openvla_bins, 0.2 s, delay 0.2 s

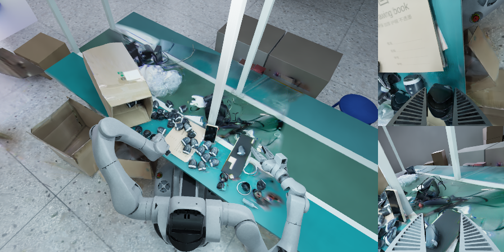R 415 137 1318, -30 -55 78, 94 -5 33, 67. L -220 92 1447, -22 -3 97, -72 68 -14, 50. Camera 1347, 2 -52 -85

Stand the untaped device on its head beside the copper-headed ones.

128 128 128 128 128 128 147 127 130 133 128 128 128 100
